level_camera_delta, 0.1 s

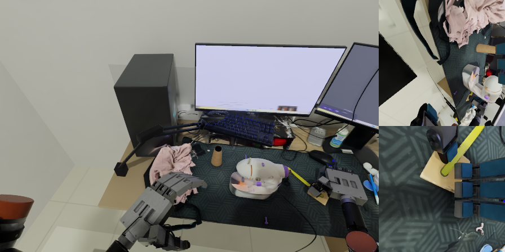R 545 735 402, 1 100 0, -83 1 -56, 7, tips -98 -73 130, -83 -87 117, -58 -102 112, -34 -119 109. L -22 589 216, 42 91 0, 10 -5 99, 145, tips -105 36 147, -158 206 126, -127 222 126, -95 235 127. Base. Camera 744, -1 66 75, 100 1 0

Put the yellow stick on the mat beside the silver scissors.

R500500502500499500502t500500500i500500500m500500500r500500500 L500500500500500500499t500500500m500500500r500500500 B500500500
